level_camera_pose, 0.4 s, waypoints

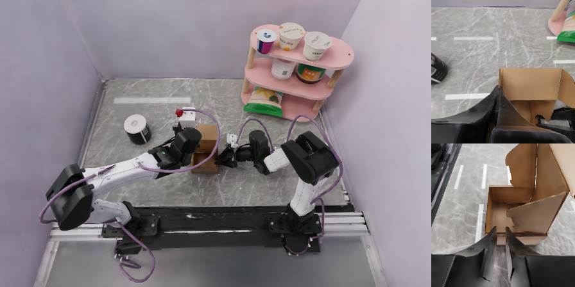R 28 873 434, -98 20 1, 1 -2 100, 16. L -78 746 490, 4 33 94, 100 -4 -3, 1. Camera 949, 2 86 51, 100 -3 0
R507718359402520501501498600016 L481687373504533594600496497001

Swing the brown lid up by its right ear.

R507719359402522501502500600016 L481686373502531595600496499019
